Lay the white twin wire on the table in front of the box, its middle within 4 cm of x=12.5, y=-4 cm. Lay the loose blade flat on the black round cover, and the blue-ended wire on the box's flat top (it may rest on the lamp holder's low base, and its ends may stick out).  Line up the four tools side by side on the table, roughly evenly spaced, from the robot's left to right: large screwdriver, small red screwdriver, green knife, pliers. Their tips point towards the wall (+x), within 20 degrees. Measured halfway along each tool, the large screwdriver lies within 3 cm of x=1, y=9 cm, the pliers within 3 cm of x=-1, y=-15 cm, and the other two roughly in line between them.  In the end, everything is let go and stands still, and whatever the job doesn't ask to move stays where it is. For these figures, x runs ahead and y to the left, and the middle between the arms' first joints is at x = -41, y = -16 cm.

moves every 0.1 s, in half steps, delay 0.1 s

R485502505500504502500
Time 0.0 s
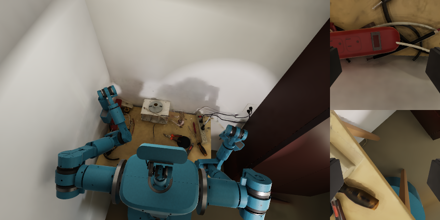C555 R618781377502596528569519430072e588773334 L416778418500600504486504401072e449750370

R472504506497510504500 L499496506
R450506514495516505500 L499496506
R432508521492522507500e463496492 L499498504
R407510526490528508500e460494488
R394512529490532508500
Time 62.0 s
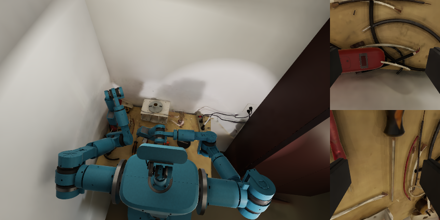C555 R475790391460590519410458512071e578734362 L427775412500600499493499400072e451751367

R540438465492500482500
R536450475495498485500
R529458479496498489500e484494497
R522470484496500491500e482510490
R511480484495500495500
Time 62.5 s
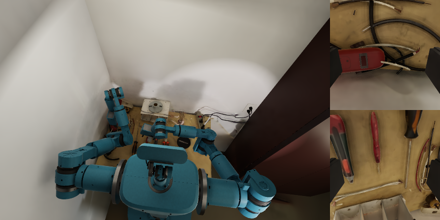C555 R484778383472595513405471514072e575730363 L427775412500600499493499400072e451751367

R508488493
hold
hold
hold
hold
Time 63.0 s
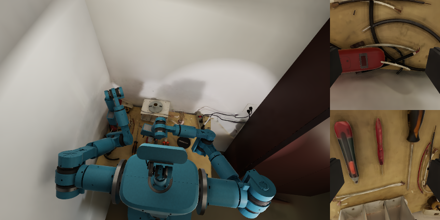C555 R485777382474596512405472514072e574730362 L427775412500600499493499400072e451751367

hold
hold
hold
hold
hold
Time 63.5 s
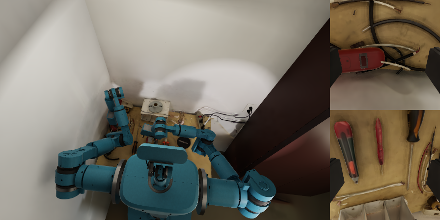C555 R485777382473596512405472514072e574730362 L427775412500600499493499400072e451751367

hold
hold
hold
hold
hold
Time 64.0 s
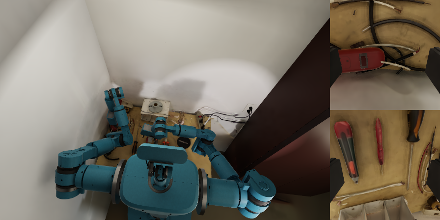C555 R485777382473596512405472514072e574730362 L427775412500600499493499400072e451751367

done
